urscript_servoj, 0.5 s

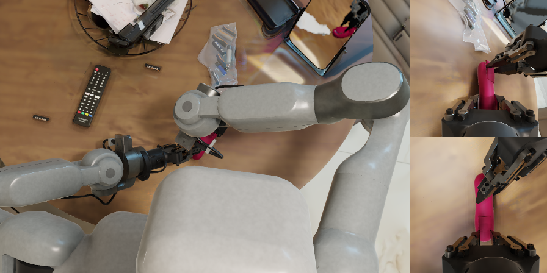R joints 23 75 -88 102 -13 -31 -69, 384 -2 38, 20 -12 -97, 43 90 -3, 21. L joints 34 -29 54 -109 -98 -3 -2, 324 28 27, 44 -73 -52, -20 -65 73, 29. Camera 24 -21 1345, 24 3 -97, 12 -99 0
servoj([0.3978, 1.3025, -1.5316, 1.7779, -0.2188, -0.5437, -1.2105]) # right
rq_move(195) # right
servoj([0.5970, -0.5084, 0.9401, -1.9095, -1.7061, -0.0481, -0.0432]) # left
rq_move(171) # left

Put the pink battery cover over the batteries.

servoj([0.4079, 1.2641, -1.4959, 1.7572, -0.1603, -0.4482, -1.2109]) # right
rq_move(159) # right
rq_move(254) # left
